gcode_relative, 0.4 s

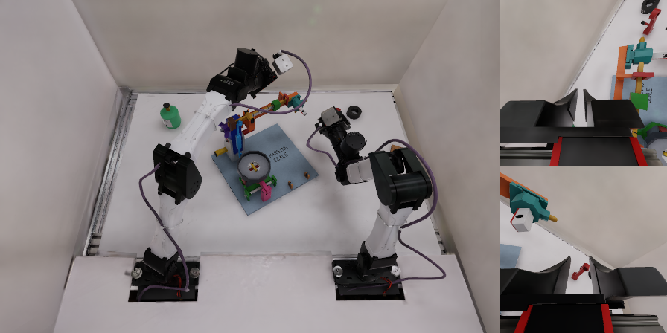R 499 -227 165, 95 27 14, 15 -82 56, 38. L 545 11 267, 73 -47 -49, -68 -54 -50, 15. Camera -169 41 950, 50 1 -87, -1 -100 -1

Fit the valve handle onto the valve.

T1 G91 G1 X0.5 Y-14.8 Z-32.1 A11.3 B5.9 C-7.8 S37.4
T2 G91 G1 X0.0 Y0.0 Z0.0 A0.0 B0.0 C0.0 S15.4
